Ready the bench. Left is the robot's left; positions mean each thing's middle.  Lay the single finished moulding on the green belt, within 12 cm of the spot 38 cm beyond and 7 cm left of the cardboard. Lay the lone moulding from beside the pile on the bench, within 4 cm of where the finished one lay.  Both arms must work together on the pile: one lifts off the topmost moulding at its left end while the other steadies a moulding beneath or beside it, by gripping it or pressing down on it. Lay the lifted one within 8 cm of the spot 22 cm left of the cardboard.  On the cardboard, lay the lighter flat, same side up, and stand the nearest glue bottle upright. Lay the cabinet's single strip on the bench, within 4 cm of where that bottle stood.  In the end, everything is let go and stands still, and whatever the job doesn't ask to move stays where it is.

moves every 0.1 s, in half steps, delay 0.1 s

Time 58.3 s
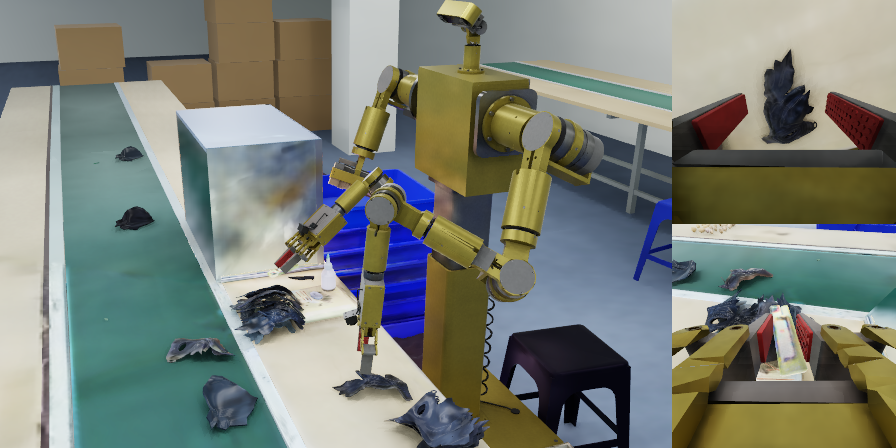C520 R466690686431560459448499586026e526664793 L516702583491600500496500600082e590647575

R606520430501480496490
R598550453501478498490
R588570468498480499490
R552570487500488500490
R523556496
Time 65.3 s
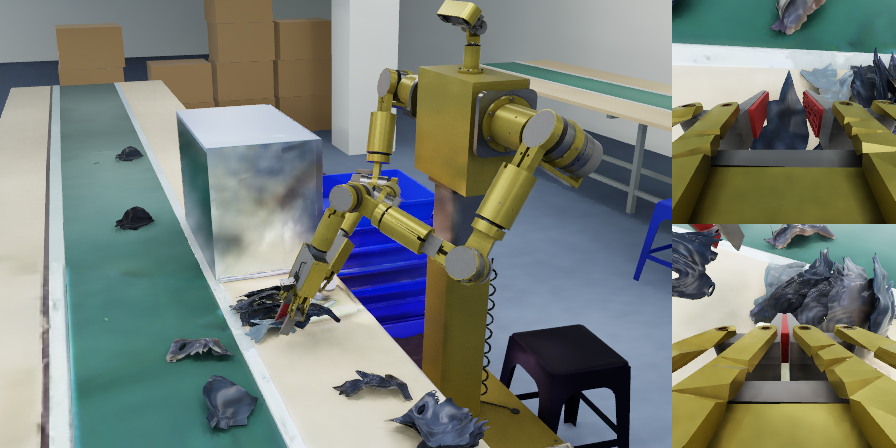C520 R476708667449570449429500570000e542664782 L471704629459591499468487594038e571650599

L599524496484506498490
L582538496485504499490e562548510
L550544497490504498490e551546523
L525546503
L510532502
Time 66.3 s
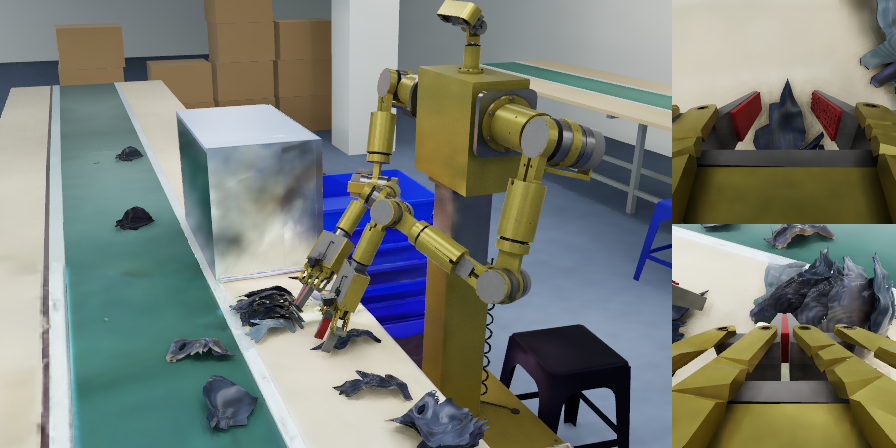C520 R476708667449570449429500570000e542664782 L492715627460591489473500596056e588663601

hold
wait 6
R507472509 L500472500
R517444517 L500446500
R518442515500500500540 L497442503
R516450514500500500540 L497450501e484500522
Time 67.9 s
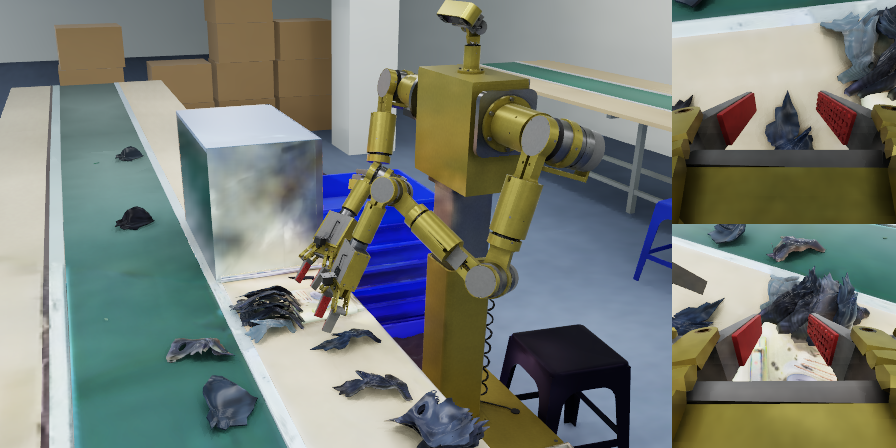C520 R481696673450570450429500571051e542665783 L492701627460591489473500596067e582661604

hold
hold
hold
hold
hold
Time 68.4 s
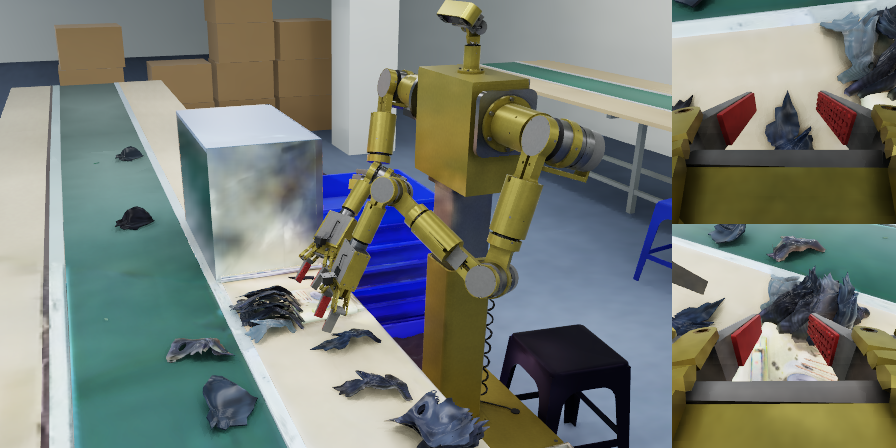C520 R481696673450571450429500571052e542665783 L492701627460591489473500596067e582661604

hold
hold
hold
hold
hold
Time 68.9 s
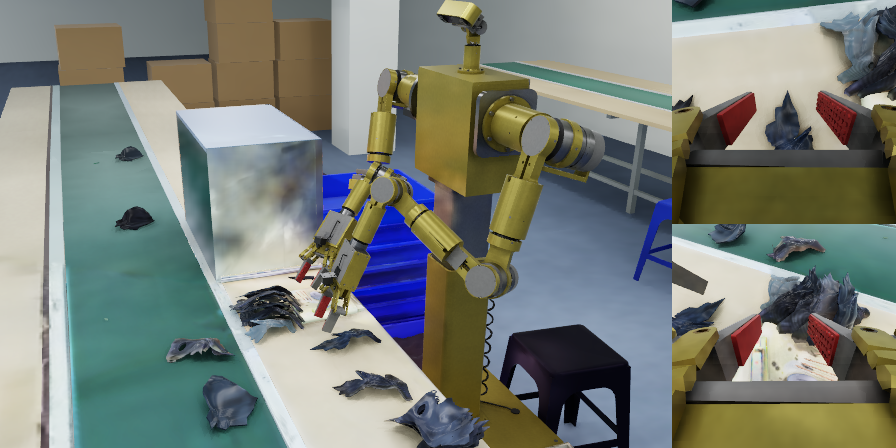C520 R481696673450570450429500571052e542665783 L492701627460591489473500596067e582661604

hold
hold
hold
hold
hold
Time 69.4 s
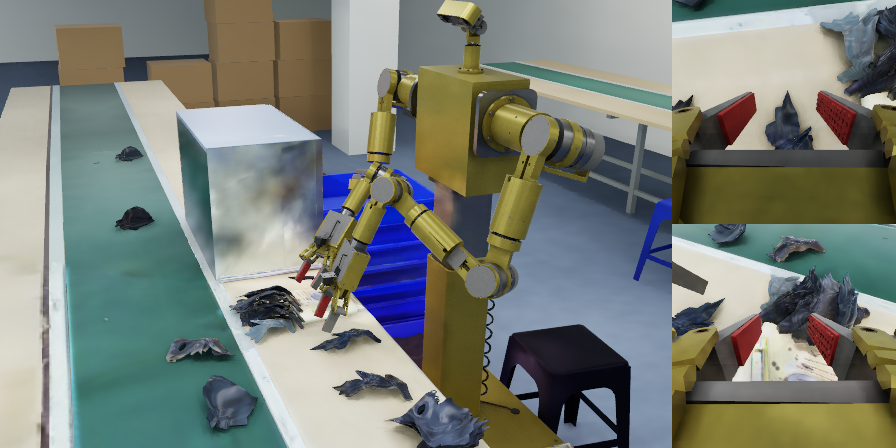C520 R481696673450570450429500571052e542665783 L492701627460591489473500596067e582661604

done
